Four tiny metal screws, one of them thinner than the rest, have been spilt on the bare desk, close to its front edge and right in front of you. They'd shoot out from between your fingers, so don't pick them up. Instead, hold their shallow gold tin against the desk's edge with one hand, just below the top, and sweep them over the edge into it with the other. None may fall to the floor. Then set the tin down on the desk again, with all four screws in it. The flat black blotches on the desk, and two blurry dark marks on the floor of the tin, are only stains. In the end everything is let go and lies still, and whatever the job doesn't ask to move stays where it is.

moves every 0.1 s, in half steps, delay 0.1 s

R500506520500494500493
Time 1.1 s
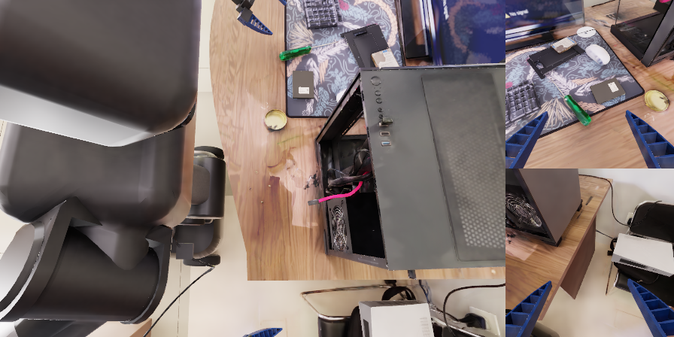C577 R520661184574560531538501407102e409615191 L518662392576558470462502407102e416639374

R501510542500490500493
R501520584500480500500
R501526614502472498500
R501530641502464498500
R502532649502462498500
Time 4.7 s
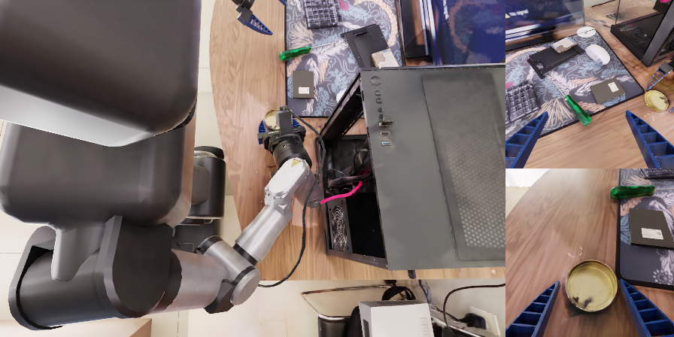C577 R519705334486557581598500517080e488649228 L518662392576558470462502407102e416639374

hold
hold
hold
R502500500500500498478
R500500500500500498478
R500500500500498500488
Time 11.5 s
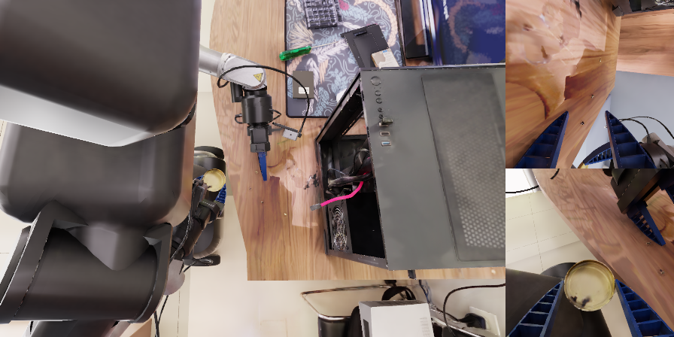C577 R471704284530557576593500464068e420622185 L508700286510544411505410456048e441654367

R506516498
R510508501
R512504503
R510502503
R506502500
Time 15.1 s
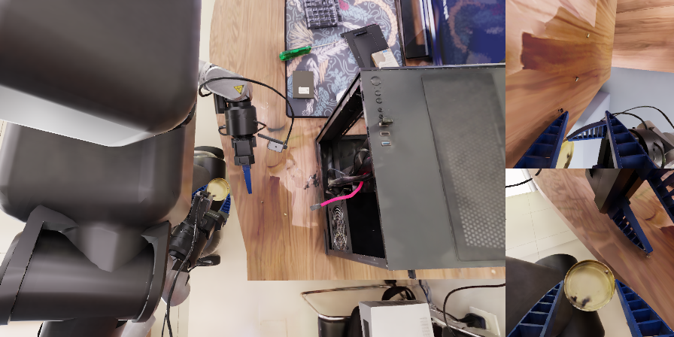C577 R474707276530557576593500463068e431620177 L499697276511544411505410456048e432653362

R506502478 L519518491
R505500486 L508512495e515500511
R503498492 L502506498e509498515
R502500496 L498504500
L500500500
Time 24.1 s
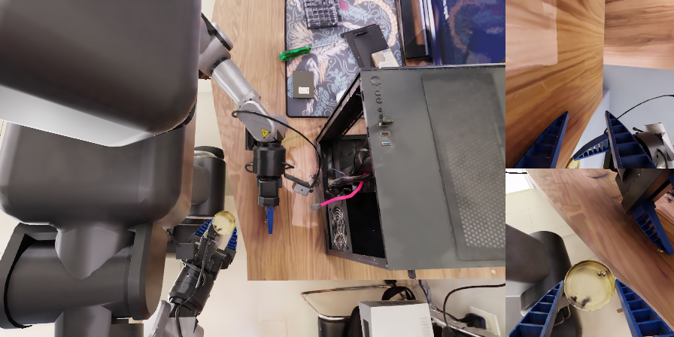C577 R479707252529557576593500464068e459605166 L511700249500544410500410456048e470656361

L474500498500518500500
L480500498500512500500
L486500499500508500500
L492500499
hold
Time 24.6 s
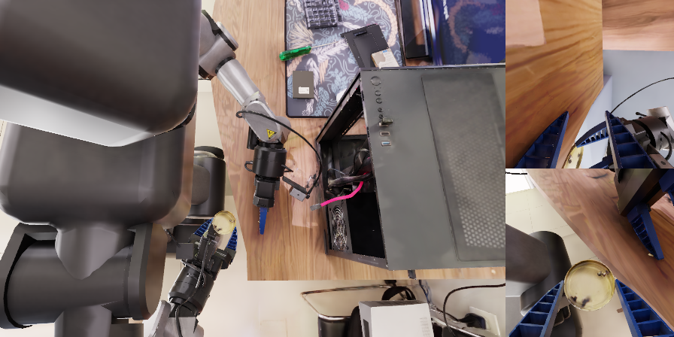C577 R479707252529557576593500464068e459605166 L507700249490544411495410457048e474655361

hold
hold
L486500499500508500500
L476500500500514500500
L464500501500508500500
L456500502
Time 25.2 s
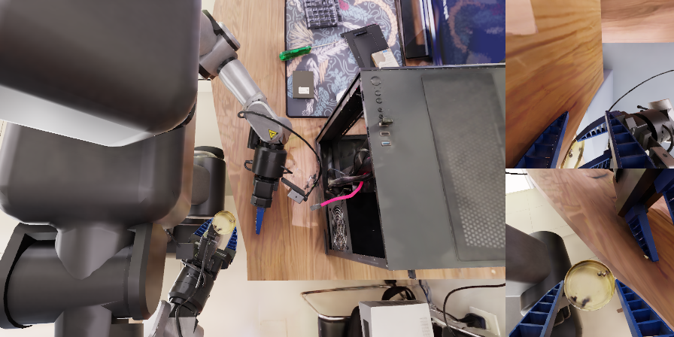C577 R479707252529557576593500464068e459605166 L504700249485544411492410457048e475655361

L448500504
L449500506
L449500506
L449502506
L457502505
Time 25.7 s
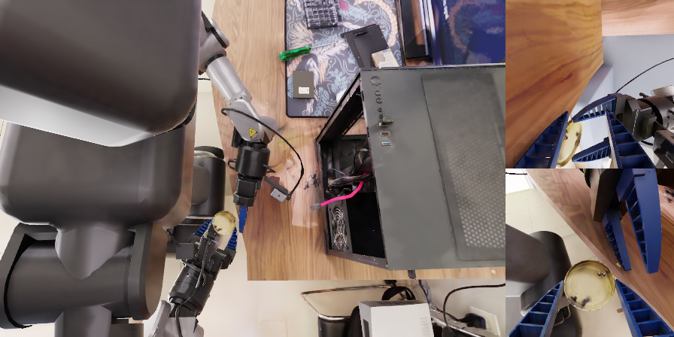C577 R479707252529557576593500464068e459605166 L493700250484544411492410457048e467655365

L463502505
L478496504
L488492503
L508482499
L522478498
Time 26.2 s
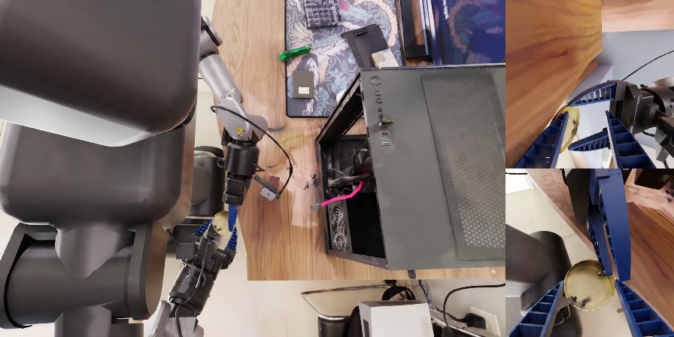C577 R479707252529557576593500464068e459605166 L485699251484544412492410457048e463655367

L533470509
L533464519e509494509
L526468530e501492518
L518472532
L506486521
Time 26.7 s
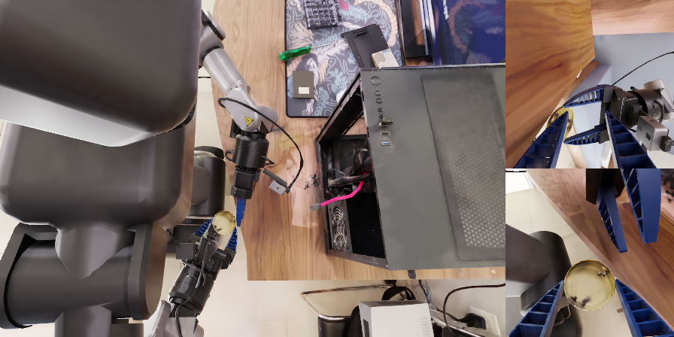C577 R479707252529557576593500464068e459605166 L491692255484544412492410457048e465654369

L504494506
hold
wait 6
R496496498 L497490518
R492492497 L491482537
R492480499 L490478553
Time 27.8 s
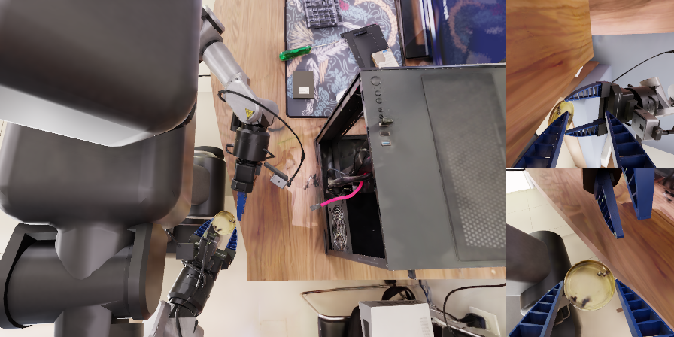C577 R480706252530557576593499464068e459605166 L491690259484544411492410457048e464652373

R492472501 L487474559
R506474504 L489474563
R516480505 L487474565
R540490507 L489478557
R556498506 L490480547
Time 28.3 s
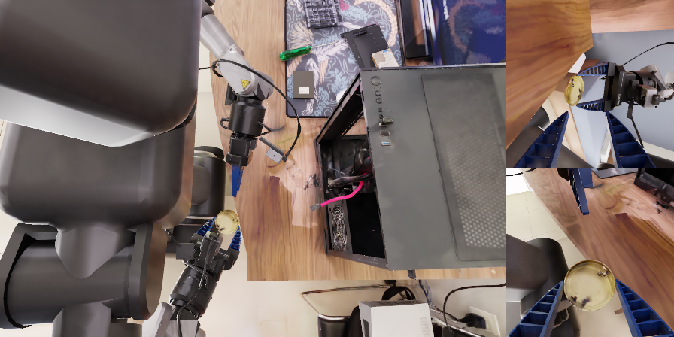C577 R484701253530557576593500463068e460601165 L488683274484543411492410457048e459645386

R562502507 L496488526e483490513
R562504507 L499498508e490502499
R556508506
R552512504
R530520502
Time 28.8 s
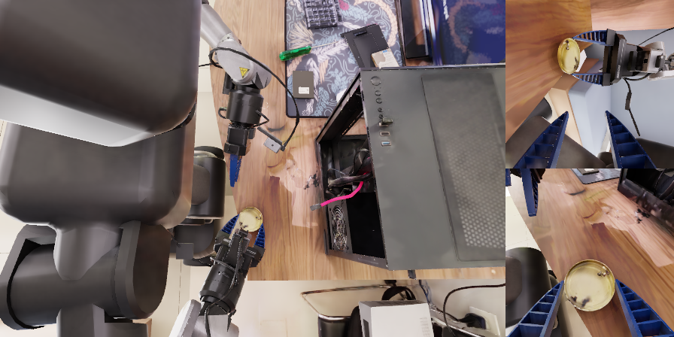C577 R500700254531556577593500463068e467602166 L487681279484544412492410457048e456642389

R514526499
R496524498
R492516499
R490510499
R488508499
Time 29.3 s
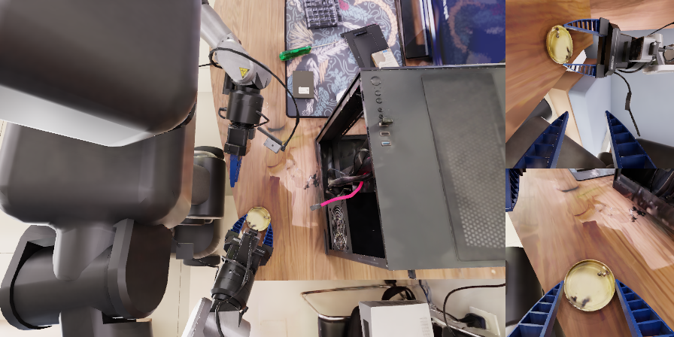C577 R505704255531557577593499464068e471605167 L487681279484544411492410457048e456642389

R488508497
R488506499
R488506499
R488506499
R492504499
R494504500
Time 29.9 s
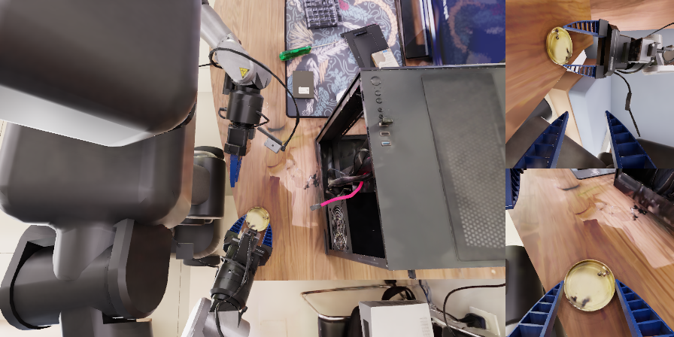C577 R504704255530557576593499464068e471605167 L487681279484544411492410457048e456642389

R496502500
hold
hold
hold
R500500500500500500520
R500500500500500500520
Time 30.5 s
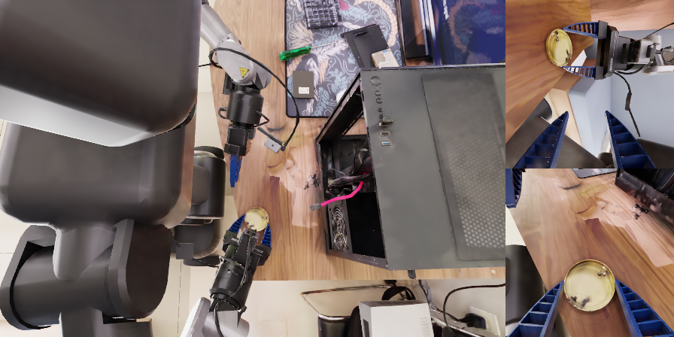C577 R503705255530557576593500464071e471605167 L487681279484544411492410457048e456642389

R500500500500500500514
hold
hold
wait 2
R497484492
R493466483
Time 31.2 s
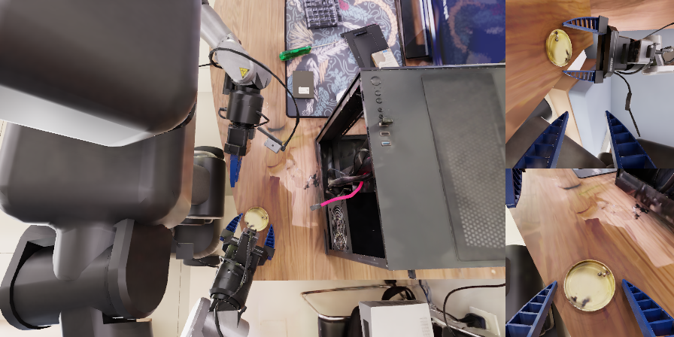C577 R503705255530557576593500464087e471605167 L487681279484544411492410457048e456642389

R490448471
R489438465
R491444463
R491452467
R497472482
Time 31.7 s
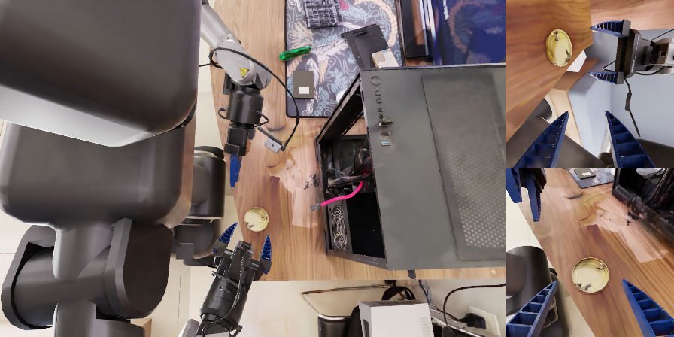C577 R500692247529557576593500464087e469590164 L487681279484544411492410457048e456642389

R500490494
R504496502
hold
hold
hold
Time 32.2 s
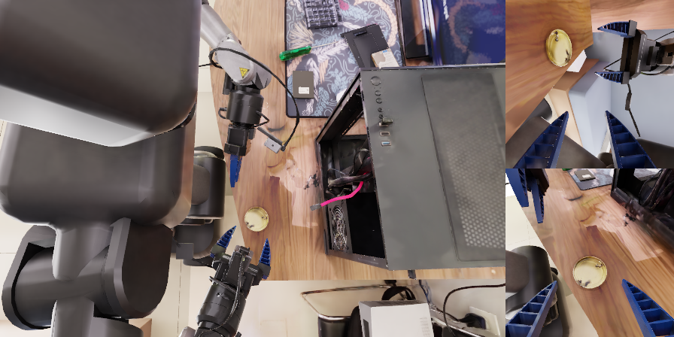C577 R499690245530558576593500464087e468587164 L487681279484544411492410457048e456642389

hold
hold
hold
hold
hold
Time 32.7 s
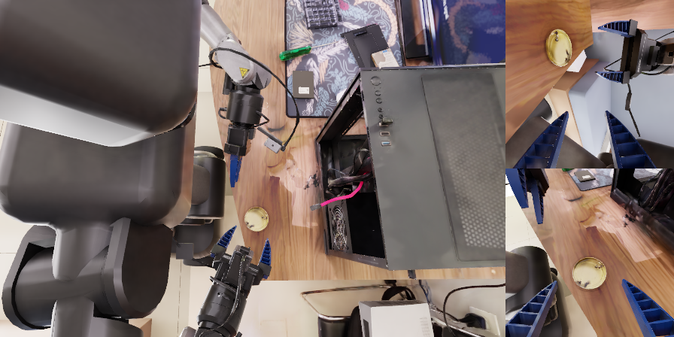C577 R500690245530557576593500464087e468587164 L487681279484544411492410457048e456642389

hold
hold
hold
hold
hold
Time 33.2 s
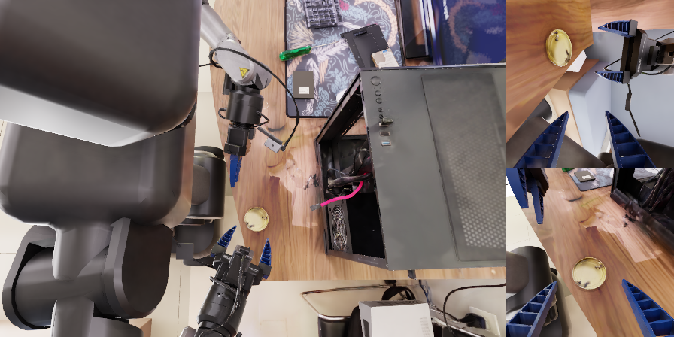C577 R500690245530557576593500464087e468587164 L487681279484544411492410457048e456642389

done
